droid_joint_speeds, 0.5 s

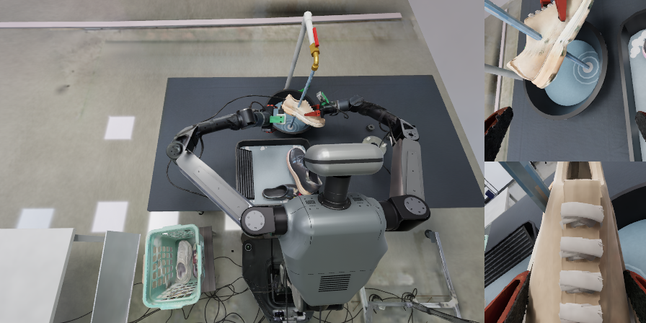R joints 26 147 -111 61 -44 -51, 564 -94 193, 10 92 -38, 80 -31 -52, 63. L joints -44 132 -56 20 46 20, 472 104 297, 41 -61 -68, -83 5 -55, 91. Camera -67 288 1166, 36 -2 -93, -6 -100 0

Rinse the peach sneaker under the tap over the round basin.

[-0.05, 0.04, -0.15, 0.23, -0.12, 0.29, 0.76, 0.00, 0.00, 0.00, 0.00, 0.00, 0.00, 0.00]
